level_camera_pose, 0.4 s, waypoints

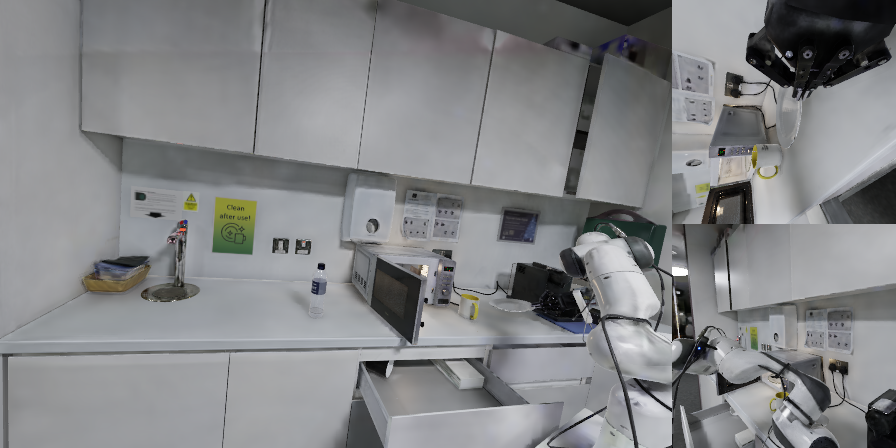R 1005 407 1225, -79 47 40, 41 88 -22, 4. Camera 498, 1 10 99, 99 -12 0
R751602556421547540541588478004

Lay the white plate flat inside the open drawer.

R752601550421547540542588479000
